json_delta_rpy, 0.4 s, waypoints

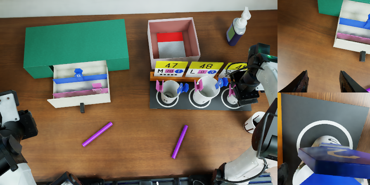R 322 -368 64, 1 -9 -100, -100 -10 0, 87. L 212 360 241, 60 17 -78, 29 -96 1, 36. Camera 26 38 897, 35 -2 -93, -4 -100 1

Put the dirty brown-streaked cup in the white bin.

{"right": {"position": {"x": 1.0, "y": 2.6, "z": 56.3}, "rotation": {"roll": -2.0, "pitch": -6.1, "yaw": 0.4}, "grip": 0.89}, "left": {"position": {"x": -0.1, "y": -0.1, "z": -0.1}}}
